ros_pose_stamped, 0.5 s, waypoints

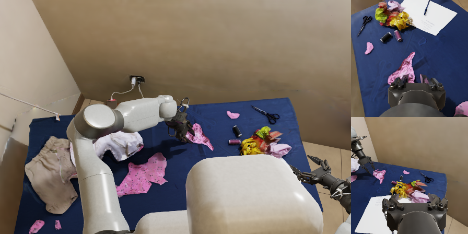R 294 -444 187, 75 33 -58, 37 -93 -4, 89. L 475 -44 48, -12 -44 -89, -89 45 -10, 38. Camera -8 54 1264, 44 -2 -90, -7 -100 -1
right_pose: {position: {x: 0.2940, y: -0.4438, z: 0.1868}, orientation: {x: -0.874, y: -0.160, z: -0.447, w: 0.105}}
right_gripper: {position: 0.0894}
left_pose: {position: {x: 0.4752, y: -0.0437, z: 0.0481}, orientation: {x: 0.500, y: -0.834, z: 0.160, w: 0.171}}
left_gripper: {position: 0.0376}

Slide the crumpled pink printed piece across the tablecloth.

left_pose: {position: {x: 0.4810, y: -0.0494, z: 0.0447}, orientation: {x: 0.501, y: -0.833, z: 0.160, w: 0.169}}
left_gripper: {position: 0.0375}
